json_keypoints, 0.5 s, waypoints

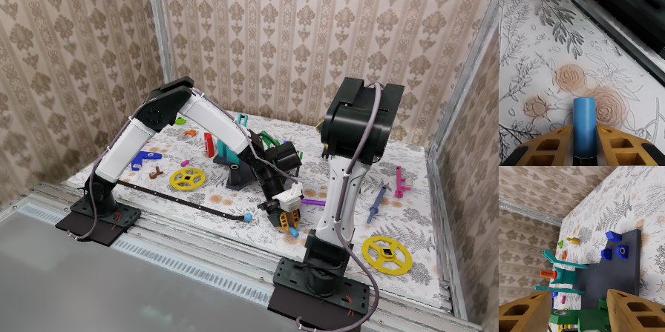R 388 -213 169, 60 75 -28, 16 -46 -87, 40. L 138 -196 13, -41 -59 -69, -80 59 -3, 15. Camera -405 -304 598, 76 31 -58, 38 -92 0
{"right": {"points": [315.9, -303.2, 202.5, 383.1, -199.6, 194.9, 392.9, -227.4, 142.2]}, "left": {"points": [187.6, -124.4, 95.9, 123.8, -185.1, 12.4, 152.2, -206.0, 13.4]}}

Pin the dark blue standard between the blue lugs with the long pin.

{"right": {"points": [350.9, -277.6, 175.6, 428.7, -181.5, 171.5, 427.3, -201.5, 114.9]}, "left": {"points": [187.6, -124.5, 96.1, 130.1, -189.6, 12.7, 146.2, -201.5, 13.2]}}
